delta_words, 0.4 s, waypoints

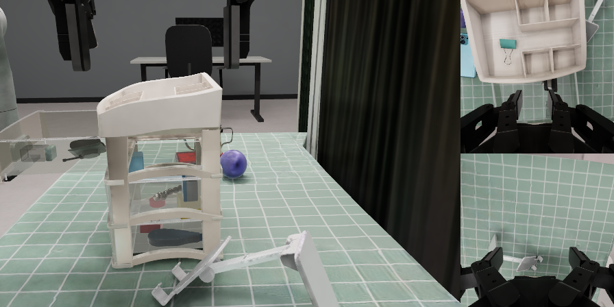R -45 15 255, 0 100 0, -99 0 -16, 85. L -204 3 573, 18 98 0, 2 0 -100, 34. Camera 308, 0 29 96, 100 0 0

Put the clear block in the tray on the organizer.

R right 0 close 1 L left 62 down 68 near 37 ccw 2 tipleft 1 open 1
